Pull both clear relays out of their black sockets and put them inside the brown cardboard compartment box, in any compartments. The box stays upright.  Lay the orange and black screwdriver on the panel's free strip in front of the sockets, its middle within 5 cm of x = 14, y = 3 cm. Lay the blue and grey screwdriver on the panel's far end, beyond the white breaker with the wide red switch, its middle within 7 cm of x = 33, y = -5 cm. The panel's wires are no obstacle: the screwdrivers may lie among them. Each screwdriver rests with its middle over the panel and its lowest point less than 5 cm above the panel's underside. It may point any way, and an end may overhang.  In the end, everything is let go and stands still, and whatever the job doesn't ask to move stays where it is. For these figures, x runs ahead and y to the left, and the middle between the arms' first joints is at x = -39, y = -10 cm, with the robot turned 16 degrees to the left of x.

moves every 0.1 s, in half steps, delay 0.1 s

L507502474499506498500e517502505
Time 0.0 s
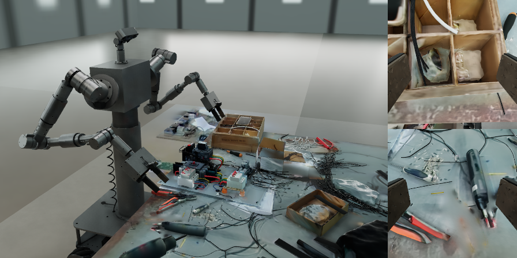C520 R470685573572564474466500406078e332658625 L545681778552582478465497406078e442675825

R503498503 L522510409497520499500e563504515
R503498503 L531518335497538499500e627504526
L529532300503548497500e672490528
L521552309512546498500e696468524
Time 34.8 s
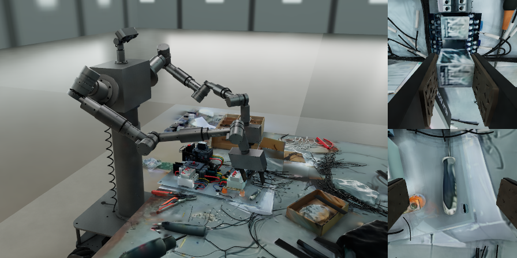C520 R569699608530593521582486444079e457646602 L568696668507600501410506543026e520623747

L505496549500510506500e509544541
L517490581498510507500e509562560
L536482615498506505500e507574576
L555480656500498504500e499580585
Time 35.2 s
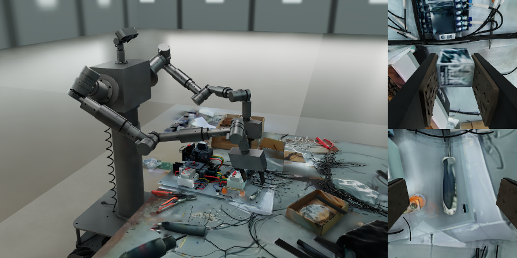C520 R569699608530593521582486444079e457646602 L569693677504600500413503549026e522631755

L566478691499490503500e491582591
L562480714500482500500e483578592
L548486729504474500500e477568587
L527490718504472500500e474556575
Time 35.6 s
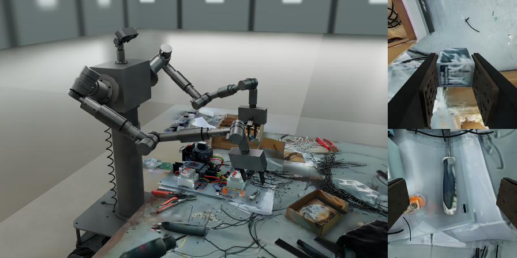C520 R569699608530593521582486444079e457646602 L583687722502600500409502542026e520649775

L510494678504476500500e476542558
L500498611503484501500e485524535
L499502543501494502500e494508513
L501502508
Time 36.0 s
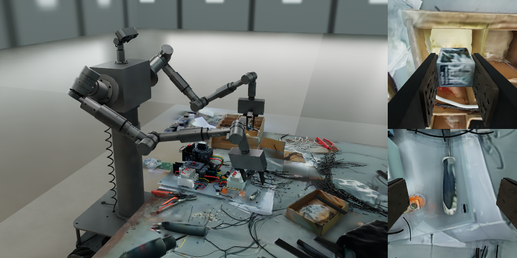C520 R569699608530593521582486444079e457646602 L585686753501600504404500528026e516657786

hold
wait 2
L500510496500502500500
L501522491500504500500
L500526496
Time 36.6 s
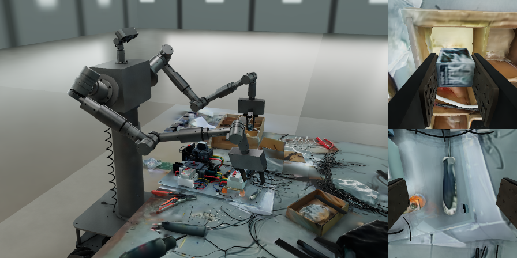C520 R569699608530593521582486444079e457646602 L586687753501600503404500529026e516657786

L499526498
L498528501
L498528501
L500528500
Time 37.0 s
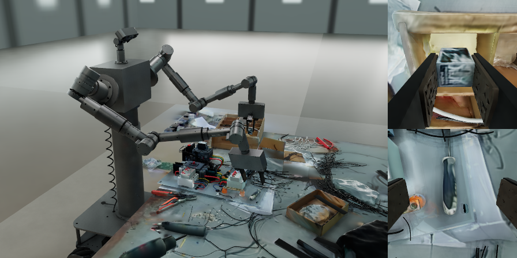C520 R569699608530593521582486444079e457646602 L586692752501600503405500530026e514659786

L500526500
L498528501
L498528501
L500524500
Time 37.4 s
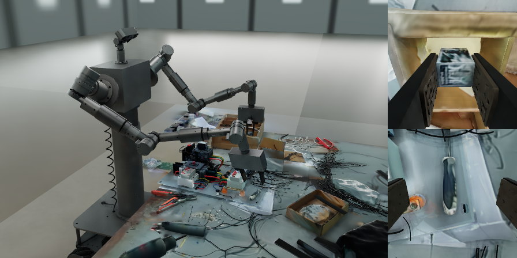C520 R569699608530593521582486444079e457646602 L586698752501600503404500530026e512660787

L500520500
L500514500
L501510502
L500506500500500500514
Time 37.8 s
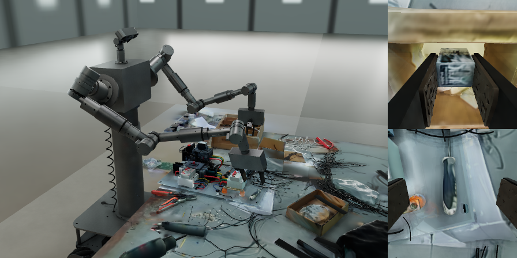C520 R569699608530593521582486444079e457646602 L586702752501600503405500530026e511661788

L500502500500500500513
hold
hold
hold
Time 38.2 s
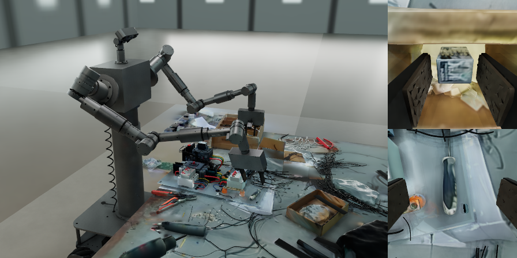C520 R569699608530593521582486444079e457646602 L586702752501600503405500530039e511661788

hold
L500490500
L500480500
L500476500
L500476500
L500476500
L502476499
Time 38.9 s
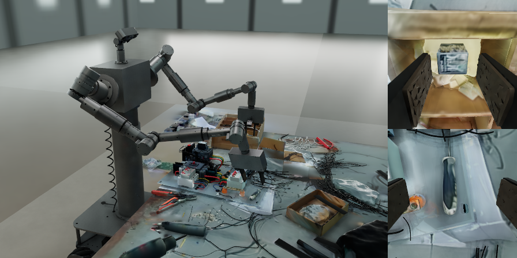C520 R569699608530593521582486444079e457646602 L586698752501600503405500530039e512660787

L502476499
L500474500
L499476498
L500476500
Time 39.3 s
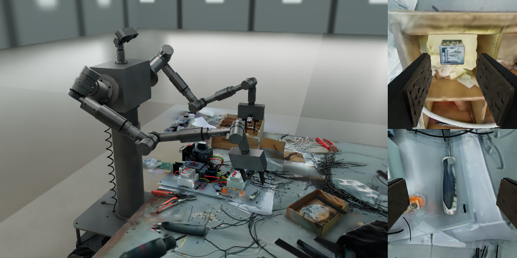C520 R569699608530593521582486444079e457646602 L586693752501600503405500530039e513659786

L500476500
L502476499
L501486497
L500494500
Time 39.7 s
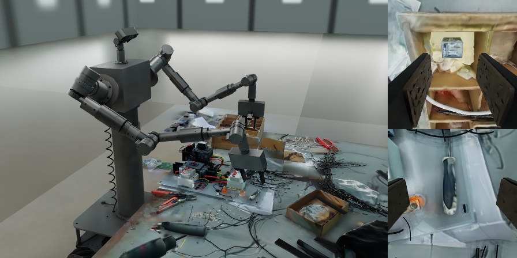C520 R569699608530593521582486444079e457646602 L586689752501600503405500530039e515658786

hold
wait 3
L501502478500504500500e504496494
L501506421496512500500e511484477
L495508353490518502500e518470457
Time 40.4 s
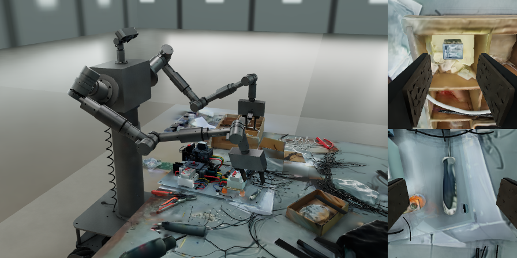C520 R569699608530593521582486444079e457646602 L586688751501600503405500531039e516657785

L479512297486524503500e526454437
L460512270484524504500e526442426
L440516266486518507500e523430417
L430516285490512508500e518422415
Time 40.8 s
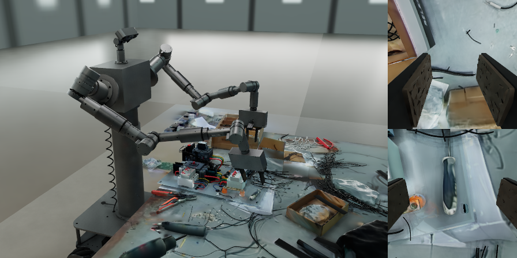C520 R569699608530593521582486444079e457646602 L580692706498600493411501546039e521646772

L433512318491504505500e511422419
L445508352493496505500e504428428
L463506388493490505500e499436439
L478498423494490502500e497454456
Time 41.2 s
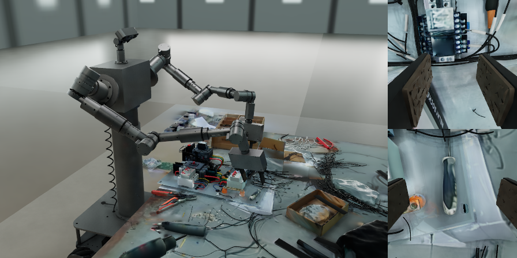C520 R569699608530593521582486444079e457646602 L567696672492599487412499547039e523632756

L491498459497492499500e497470474
L498498484e498488490
hold
hold
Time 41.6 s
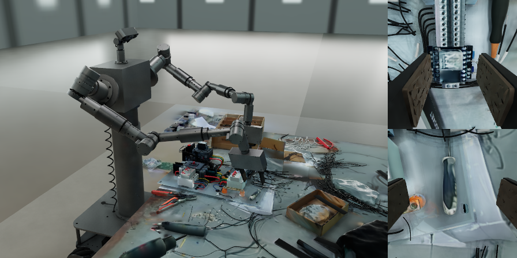C520 R569699608530593521582486444079e457646602 L564696662493599484409500542039e522626751

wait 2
L502510499
L504520499
L504522499
L502524499500498500500
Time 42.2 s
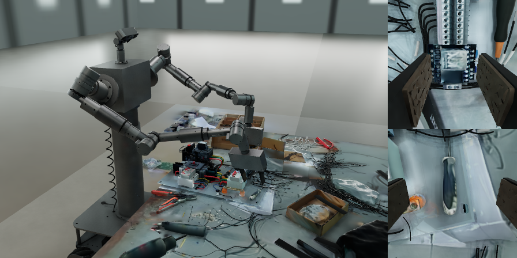C520 R569699608530593521582486444079e457646602 L565698662493599484409500541039e522626750

L500524500
L500524500
L500522500
L498520501
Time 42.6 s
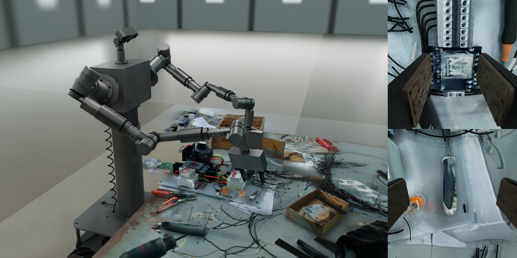C520 R569699608530593521582486444079e457646602 L566703661493598484409501541039e521626749

L498512501
L500510500
L500504500500500500494
L500502500500500500494
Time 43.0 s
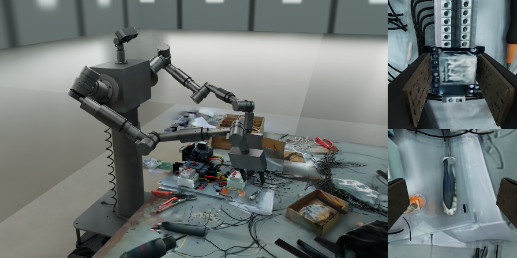C520 R569699608530593521582486444079e457646602 L566706662493599484409500541037e520627749

L500500500500500500488
L500500500500500500488
L500500500500500500488
L500500500500500500488
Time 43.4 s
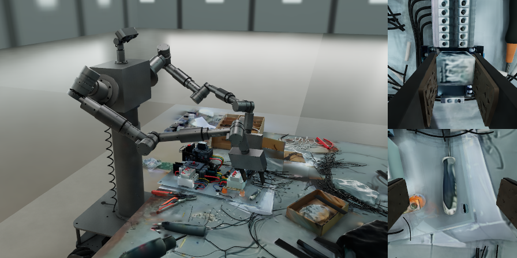C520 R569699608530593521582486444079e457646602 L565706662493599484409500541026e520627749

L500500500500500500488
L500500500500500500494
L500500500500500500494
L500490500500500500494
